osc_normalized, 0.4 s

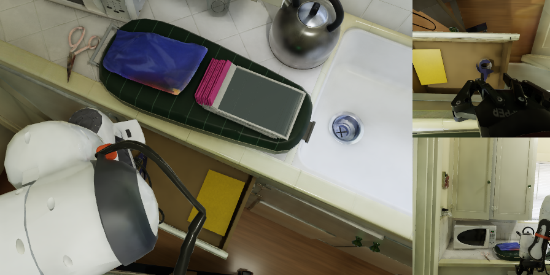R 372 175 -38, 0 -1 -100, 28 96 -1, 60. Camera 171 -82 997, 28 3 -96, 12 -99 0

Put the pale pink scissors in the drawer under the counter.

[0.268, 0.384, 0.317, 0.004, 0.000, 0.027, -0.37]
